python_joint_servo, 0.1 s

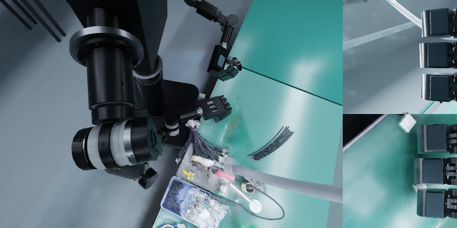R joints 96 -71 -136 -68 78 -30 -66, 361 -84 10, -4 -10 -99, -99 14 2, 20, tips -111 -69 128, -95 -93 122, -70 -111 124, -48 -130 117. L joints -83 -60 -90 83 -92 -78 48, 460 108 166, 78 -36 52, -49 -86 15, 24, tips -112 70 128, -97 97 125, -74 117 125, -50 134 117. Torso joints 42. Base. Camera 196 -453 920, -6 31 -95, 98 19 0
right.servo_j([1.682, -1.247, -2.368, -1.191, 1.362, -0.531, -1.158])
right.gripper.move(0.020)
right.move_thumb(-0.111, -0.069, 0.128)
right.move_index(-0.095, -0.093, 0.122)
right.move_middle(-0.070, -0.111, 0.124)
right.move_ring(-0.048, -0.130, 0.117)
left.servo_j([-1.455, -1.046, -1.573, 1.446, -1.599, -1.356, 0.839])
left.gripper.move(0.024)
left.move_thumb(-0.112, 0.070, 0.128)
left.move_index(-0.097, 0.097, 0.125)
left.move_middle(-0.074, 0.117, 0.125)
left.move_ring(-0.050, 0.134, 0.117)
torso.move(0.042)
base.move(0.000, 0.000, 0.000)

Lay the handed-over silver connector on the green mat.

right.servo_j([1.686, -1.247, -2.377, -1.180, 1.357, -0.538, -1.146])
right.move_thumb(-0.111, -0.068, 0.128)
right.move_index(-0.094, -0.093, 0.122)
right.move_middle(-0.070, -0.111, 0.123)
left.gripper.move(0.023)
left.move_thumb(-0.112, 0.070, 0.127)
left.move_index(-0.097, 0.098, 0.125)
